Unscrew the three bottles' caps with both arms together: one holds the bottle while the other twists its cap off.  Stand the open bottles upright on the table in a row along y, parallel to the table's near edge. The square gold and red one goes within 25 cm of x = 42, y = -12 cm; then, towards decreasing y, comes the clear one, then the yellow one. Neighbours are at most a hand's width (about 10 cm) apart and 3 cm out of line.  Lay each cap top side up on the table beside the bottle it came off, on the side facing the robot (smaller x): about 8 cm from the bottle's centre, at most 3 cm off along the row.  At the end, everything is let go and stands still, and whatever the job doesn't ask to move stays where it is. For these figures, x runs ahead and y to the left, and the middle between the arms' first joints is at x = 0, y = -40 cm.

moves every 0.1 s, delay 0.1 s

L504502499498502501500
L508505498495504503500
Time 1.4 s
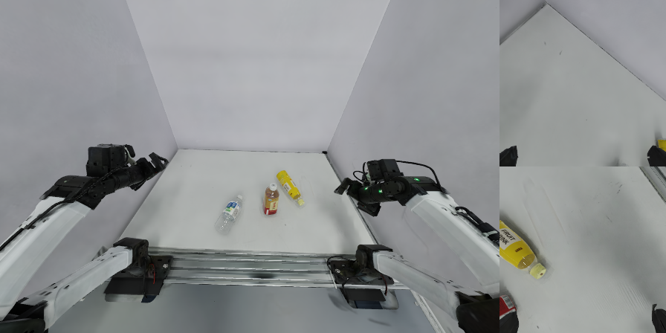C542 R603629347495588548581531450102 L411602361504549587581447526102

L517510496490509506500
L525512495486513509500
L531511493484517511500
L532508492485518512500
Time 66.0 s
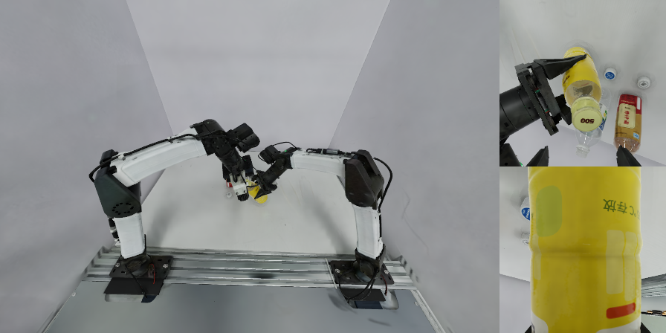C542 R506641363438577485543518412054 L500608352528592529405531494053

R499495498 L500492497503502500500
R500503500 L501492497502502500500
R501506501 L501492497502502499500
R501506501 L501493497
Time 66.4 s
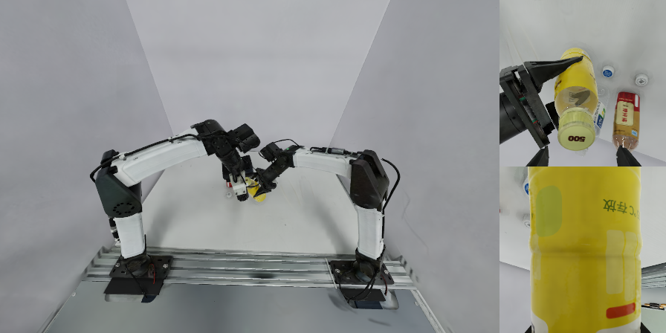C542 R505636362436575485544520412054 L499608352527592530405530494053

R501506501 L501495497
R501506501 L501496498
R501506501 L500496499
R501505501 L500496500
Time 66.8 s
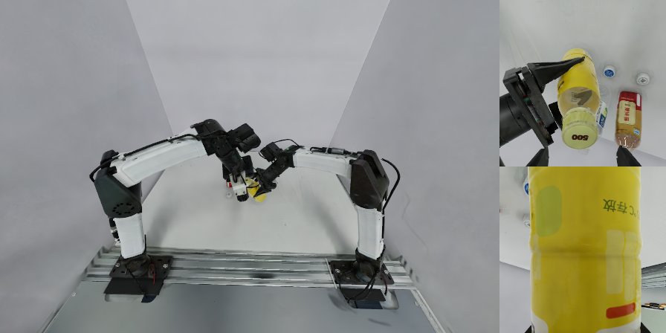C542 R505636362436575485544520412053 L500607352527592530405530496053

R501505501 L499496500
R500505500 L499496500
R500505500 L499496500
R500505500 L499497500
R501504501 L500497500
R501503501
hold
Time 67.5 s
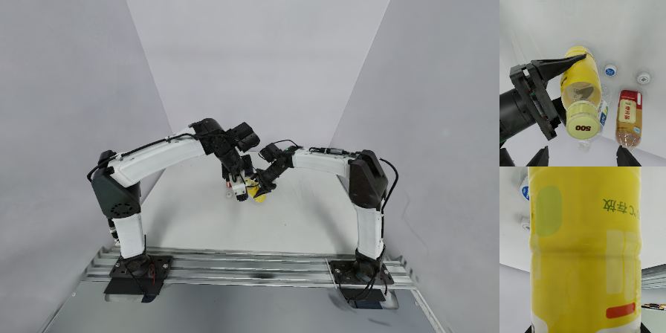C542 R505638362436575484544519412053 L500606351528591530405530496053

hold
hold
L503512502
L505522503
L507528505
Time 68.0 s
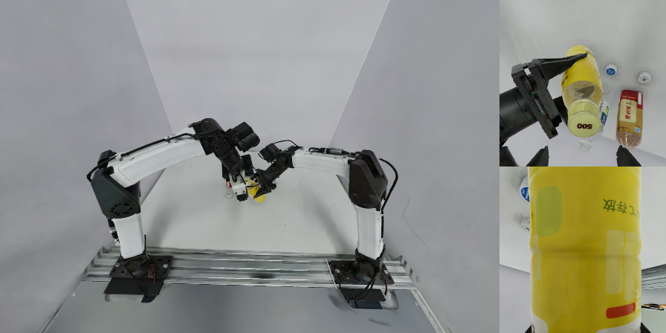C542 R505638361436575484544519412053 L500607352528591531405531496053

L507527506
L507516506500500500491
L505511505500500500491
L502509504500500501494
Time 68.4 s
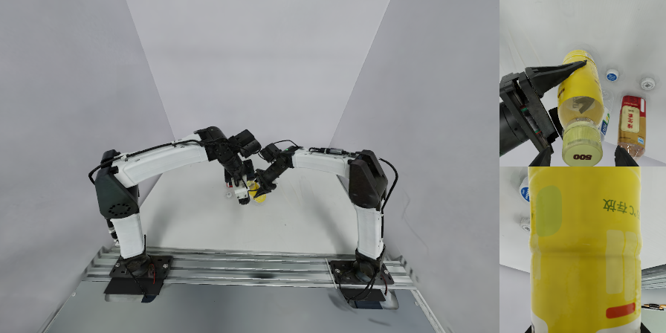C542 R505638361436575484544519412053 L501612352528591531405531496050

L501510503
L500511502
L499511502
L499511502499500502460
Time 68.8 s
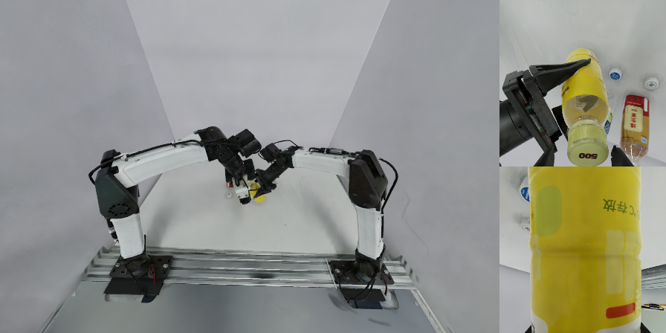C542 R505638361436575484544519412053 L502612353530590531405532497044

L499509502499500502460
L500506502499500501472
R499498500 L500505501499500501473
R499498500 L501505500499500501473
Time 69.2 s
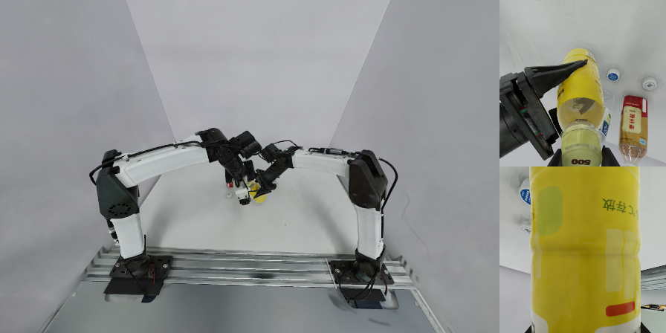C542 R505638361437576484544519412053 L502613353529591531405531497029

R499498500 L501504499492479492490
L501504500485458484490
R499498500 L500504500479439476490
R499498500 L500503500476428472490
R499498500 L500502500474422470490
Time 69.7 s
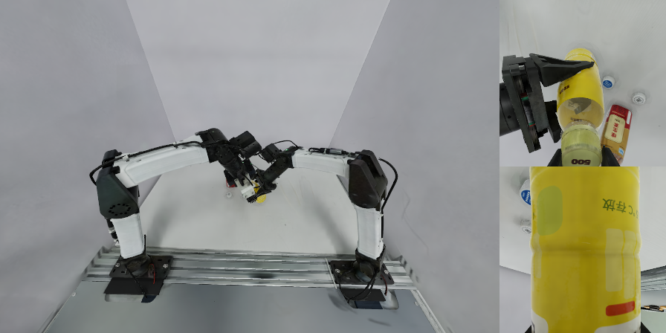C542 R505638362437576485544519412053 L502613353530590532416541464029

R499497500 L500502500473419469490
R499497500 L500501500473418468490
R498497499 L500501500472417467490
R498497499 L501500499472416467490
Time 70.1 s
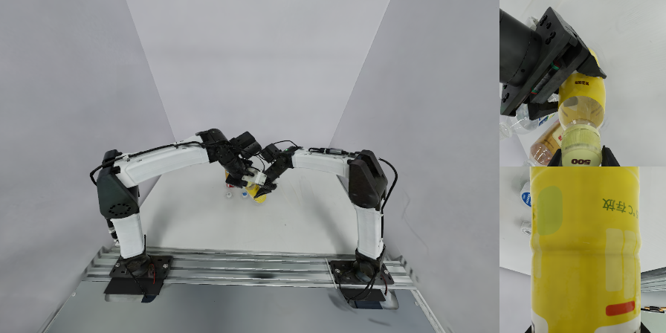C542 R505639362437576485544519412053 L503613354532589534472543414029

R498497499 L501500500472414466490
R498495499 L501500499471413466490
R497494499 L500499500471411465490
R496493498 L500499500470410464490
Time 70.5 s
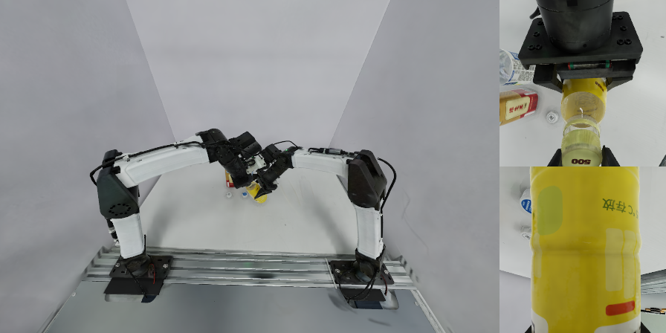C542 R506640362438577485544518412053 L502612356531588537536525410029

R496493498 L500499500470408464490
R496493498 L499495498476428472490
R496493498 L498490496483448480490
R496493498 L492474490489467487490
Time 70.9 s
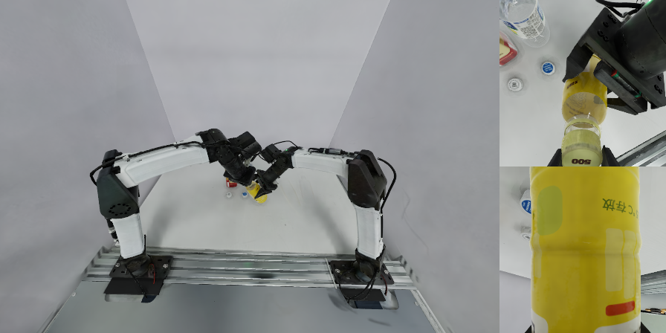C542 R506640362438577485543518412053 L501612356529587539590488459029

R497494498 L486459485494482493490
R500497499 L487463486497490496490
R505500502501501497490 L490472489499494498490
R507502504502502496490 L492487491499496500490
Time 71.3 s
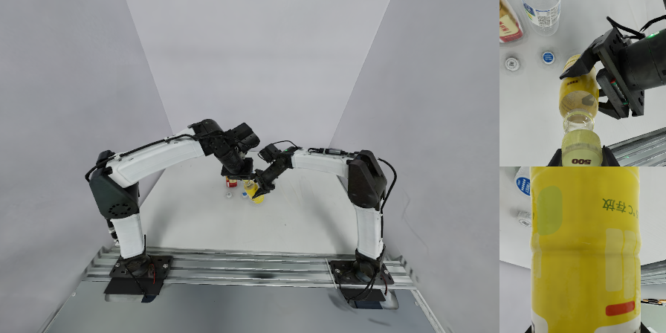C542 R503637361434573482545519412053 L499605355529587539595478478029

R507503505502502496490 L494491493499497501490
R507503505501502496490 L497489495
R506503505501502496490 L498488496
R505503503501502497490 L499491497
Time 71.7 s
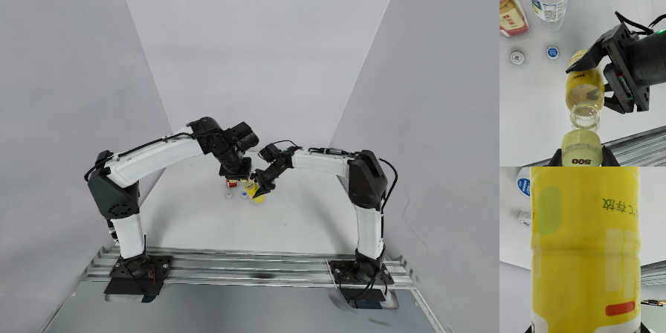C542 R504637361435574483544519412053 L497604353527588538596479480029

R503503502 L499496498
R502503500 L499498500
R501503500 L499498501
R501502499
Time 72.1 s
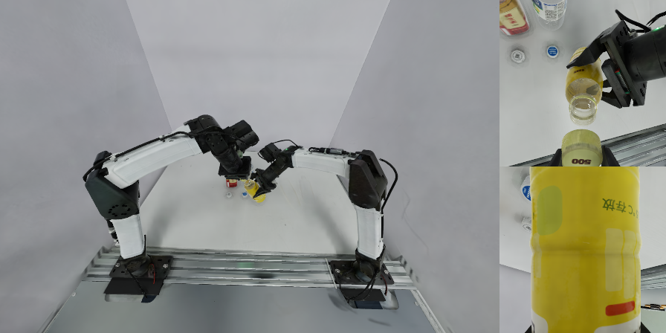C542 R504637362436576485544519412053 L497602352527588538596479481029

R500502499
R500502498
R500502499
R501502499
R501502499
R500502499
R500502499
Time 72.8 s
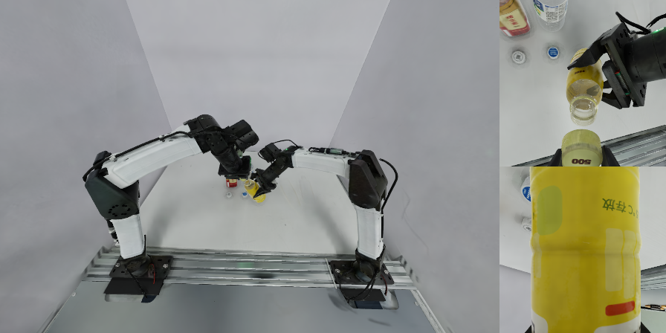C542 R505638362437576485544519412053 L497602352527588539596479482029

hold
hold
hold
hold
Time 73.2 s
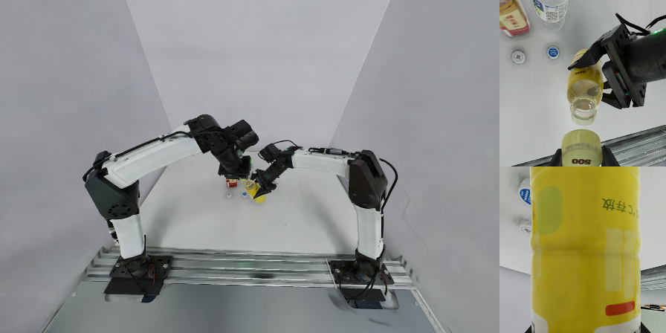C542 R505638361437576484544518412053 L497602352527588539596479482029

hold
R504497509498502502490
R509496517496504504490
R515494530493507507490
R519493540491509509490
R519493545489510511490
R510496532491506509490
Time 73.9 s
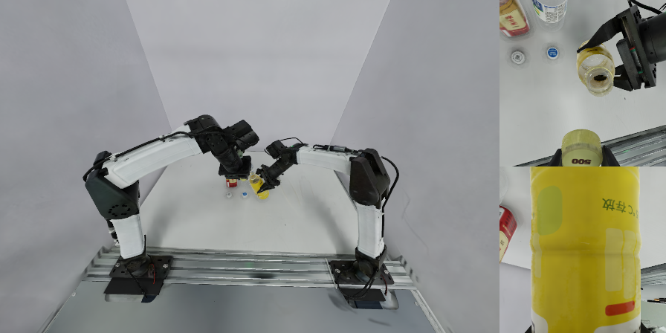C542 R510636370432572487536517408053 L497602353527588539596479482029

R506504530489504509490
R505508530487504510490
R506507539485505513490
R507508531487504510490
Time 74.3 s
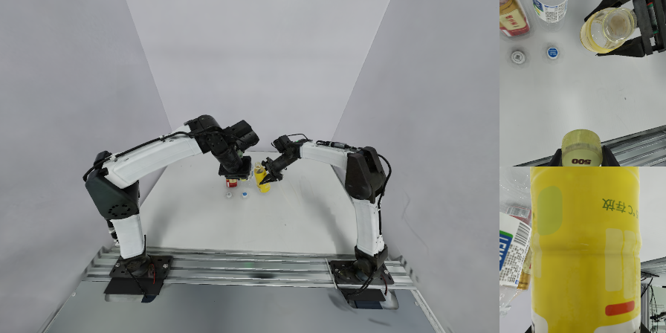C542 R513634380424564487528515405053 L497602353527588539596479482029

R507509533487503511490
R503509532486502513490 L500500500
R502509536485502515490
R502518533484501515490 L504506504501503501490
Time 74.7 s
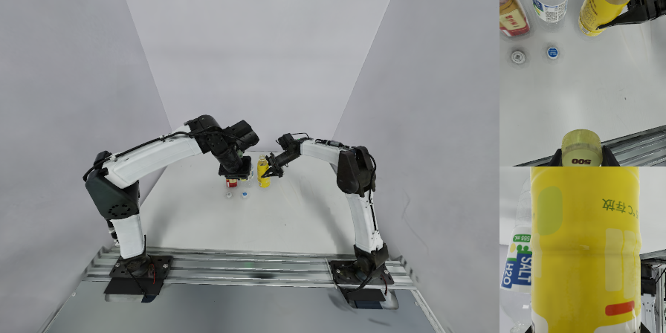C542 R516634391418556487523511403053 L497602353527588539596479482029

R505523528484501513490 L507511507501505502490
R502521519486500511490 L508513508501505502490
R499517509489499508490 L509516510501506503490
R497512503492499506490 L510519510501506504490
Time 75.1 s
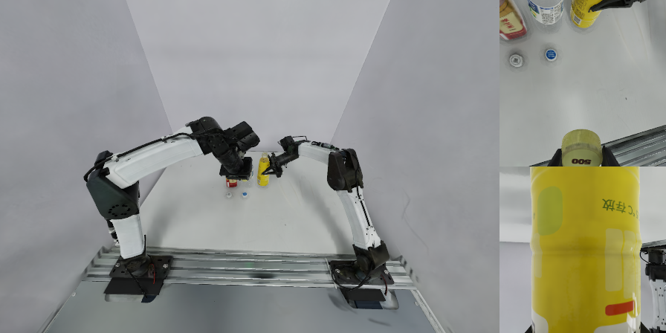C542 R518640402412545484519502402053 L498603353528588539595479478029

R497509501495499505490 L511521510500506504490
R498509502496499504490 L510521510500505504490
R499512502496499503490 L508519510500504504490
R499514501495499503490 L507517509500504503490
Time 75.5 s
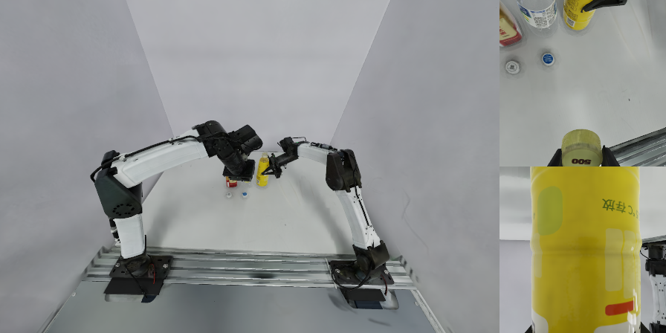C542 R517640402411542483519501402053 L500606355528588539595482473029

R499516501495499502490 L507516509500504503490
R500517501495499502490 L506517508499504504490
R500518501495500502490 L506516507499503503490
R500516501495500502490 L505514506499502503490
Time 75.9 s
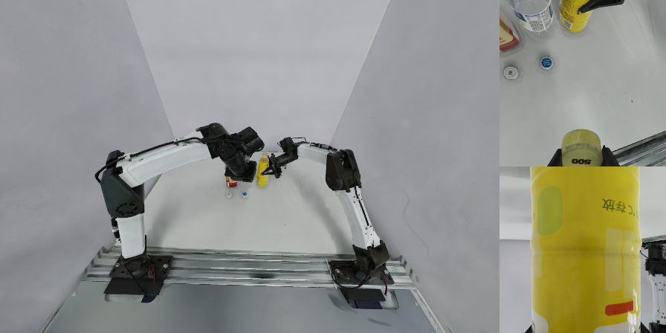C542 R517640402411542483519501402053 L502608356528588539594484469029

R500515501495500502490 L504510505
R500514500494499502490 L503508504
R501514499494499502490 L502508504
R501513499495499501490 L502508504
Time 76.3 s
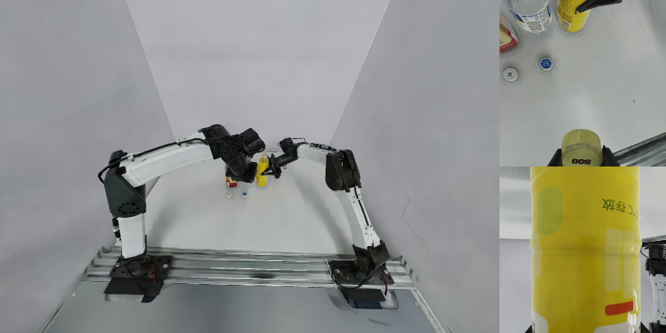C542 R517641402410541483519502402053 L502610357527588539593485468029

R501508501497500501490 L502508504
R501504501 L502507504
R500504501 L502504502
R500504501
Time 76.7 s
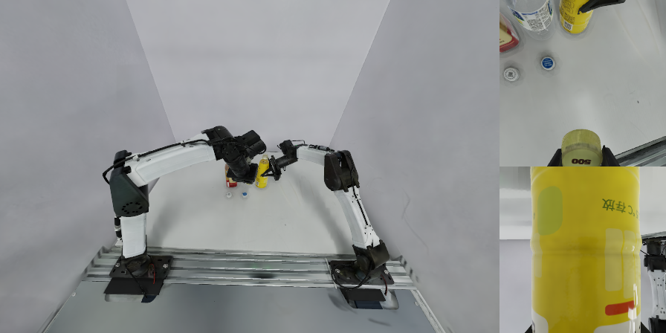C542 R517643402409538481520499402053 L503612358525589538594487468029

R500504501 L502496499
R500504500 L502496499
R500503500 L501496499
R501504500 L501496500
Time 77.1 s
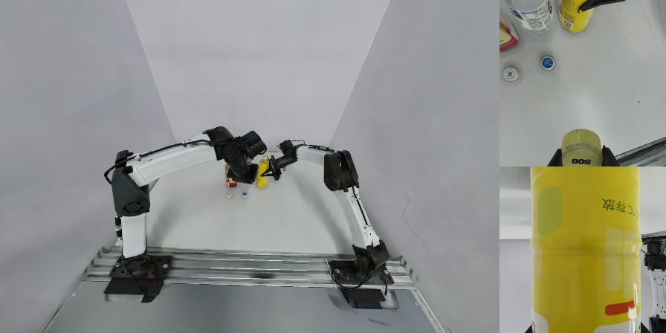C542 R517643402409538481520498402053 L503613358525589538594487468029

R501503500 L501496500
R501503500 L501496500
R500503500 L500498500
R501503500
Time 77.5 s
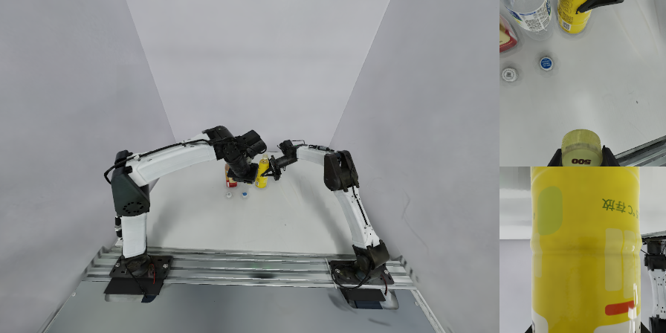C542 R517643402409538481520498402053 L503612358526589538594486468029

R501503500
R500503500
R500503500499500498540 L506511506501505502490
R500503499499500499540 L512523513502509505490
R500503499499500499540 L512524513502509505490
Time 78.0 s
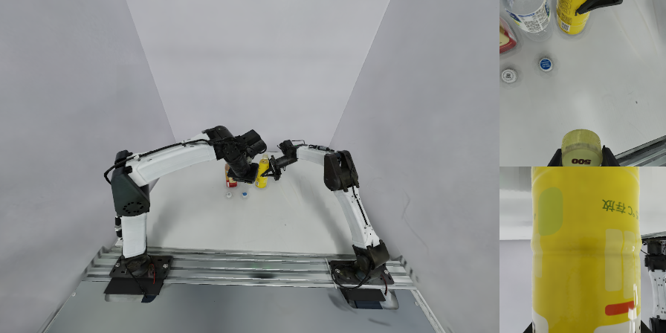C542 R517643402409538481520498402055 L503612358526589538593486467029

R499496499500499502513 L515535517501511507490
R498489498501499503509 L517537518502513508490
R498489499501499503500 L514528515502511506490
R504487500501499503500 L516531517502512506490
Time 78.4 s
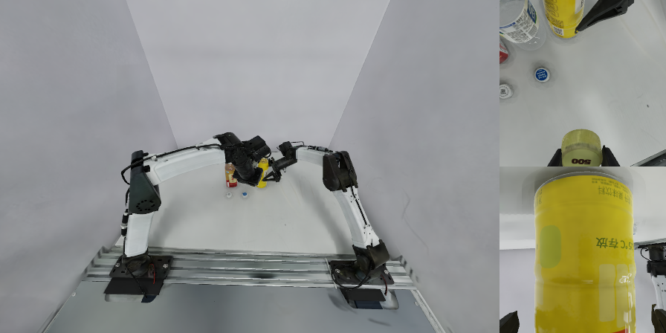C542 R517647403411542481518496402101 L508621363525590537590493457029

R512485501501499503500 L517531518503514506490
R511485501501499503500 L515523516503511504490
R524480505502499504500 L514529517502512505490
R534475508503499504500 L514532517502513506490
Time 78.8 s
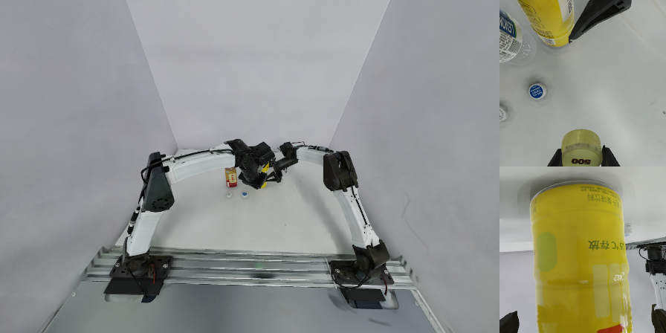C542 R519648402411542481519494402101 L512629367524590536585498448029

R531474507504499504500 L513525515502512505490
R535474506503500505500 L512529517502512505490
R536476503501500506500 L510530516502512506490
R532473501501499506500 L510528516502512505490
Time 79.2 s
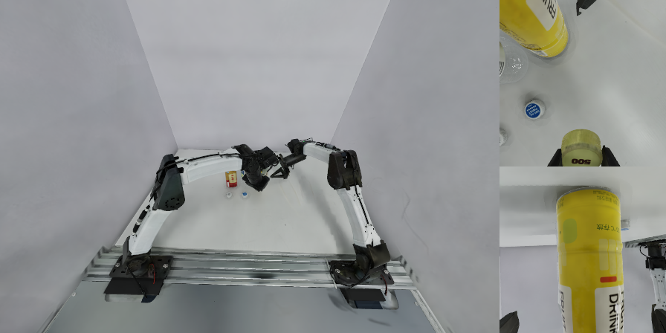C542 R529643406411541483517495402101 L516638372522591534578504438029

R532463504502501508500 L509530517502512506490
R531459505501502509500 L508531516501512506490
R531459503499503510500 L508531516501512506490
R521464502500502509500 L505523511501509504490
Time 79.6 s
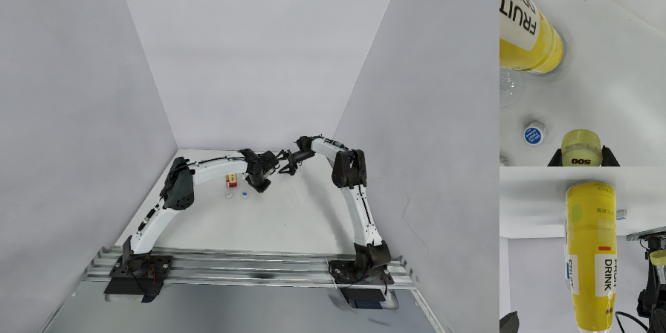C542 R539636408409538486514497401101 L518646376521592534571510430029

R520465502500502509500 L504528513501510505490
R519464501500502509500 L505533515501511506490
R514467501501501508500 L507539517500509505490
R511477501500501507500 L505544516499507505490
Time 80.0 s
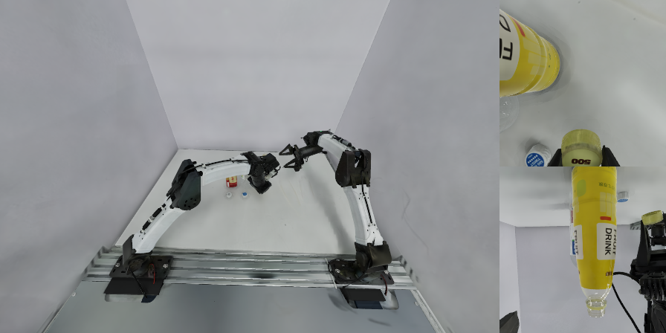C542 R546627410406533489511498401101 L521653381521592534563513424029

R506490498498500505500 L502540511499504504490
R502497497498499504500 L504532509
R500498499499499504500 L505520507
R500497500500500504500 L505513505
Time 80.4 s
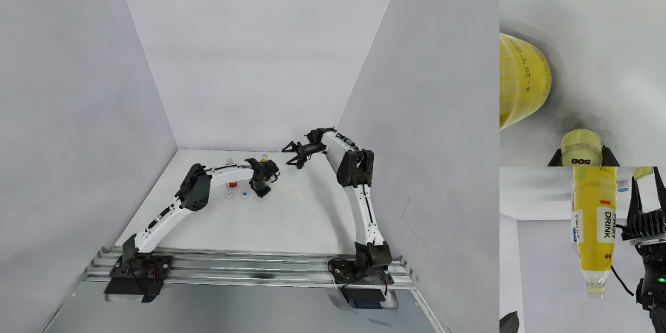C542 R548623410406531490510498401101 L521665384518593532559515421029

R500496501500500504500 L503509504500500499521
R500497500500500503500 L501506503499499499521
R501498500 L500506502499499500520
L499507501
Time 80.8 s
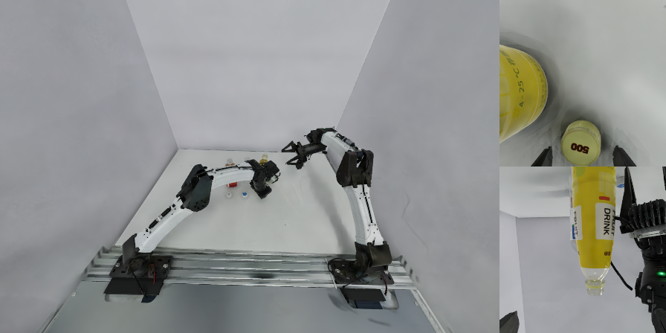C542 R548623410405529489511497401101 L522666385519593533559515421048

L499508500
L498508499
L498506499
hold
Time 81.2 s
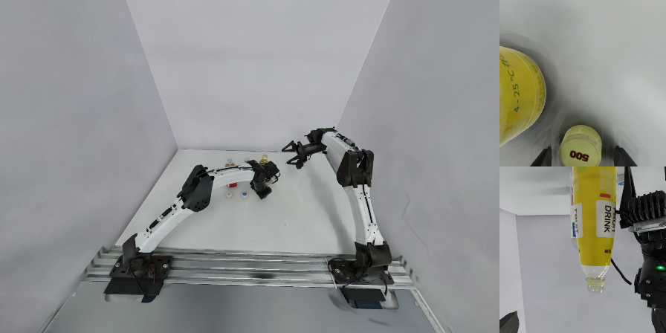C542 R548622410405528489510498401101 L522667385519593532559515421048

hold
L498495498
L497489496
L494476492500501500500
L490462487500502499500
L490462487
L485451484500504498500
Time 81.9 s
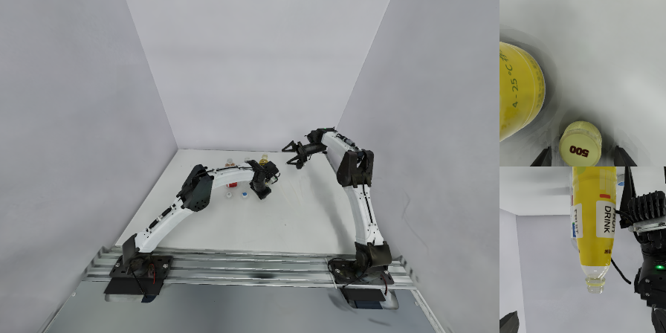C542 R548622410405528489510498401101 L521667384518593531559515421048

L483444485501505496500
L477444481500507496500
L473443483501507495500
L471445485501506494500
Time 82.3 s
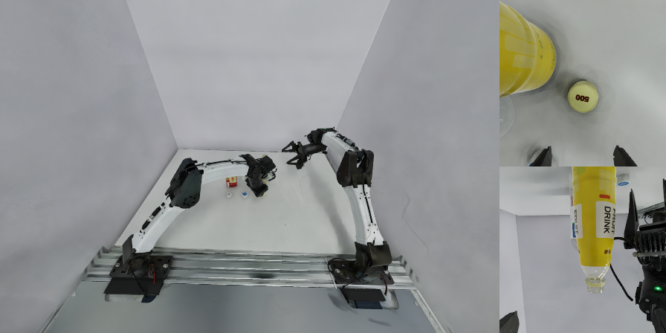C542 R548622410405528489510497401101 L516656380521593529557513419048

L469449486501505495500
L477460489502505495500
L476463489502504496500
L472465487501504497500
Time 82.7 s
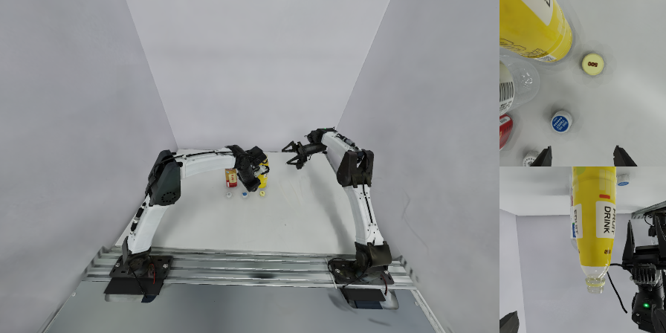C542 R548622410405528489510497401101 L508643377525592529555511417048

L466463486501504498500
L471465489501503498500
L468465488501503498500
L465467485
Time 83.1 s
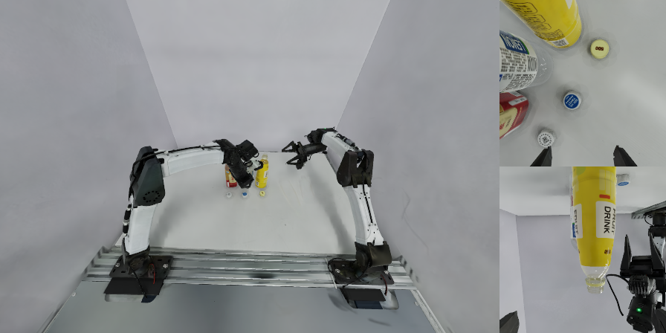C542 R548622410405528489510497401101 L500634376528591530554510417048

L458470481499503501500
L464473484499503501500
L466472484499503500500
L468477484499503501500
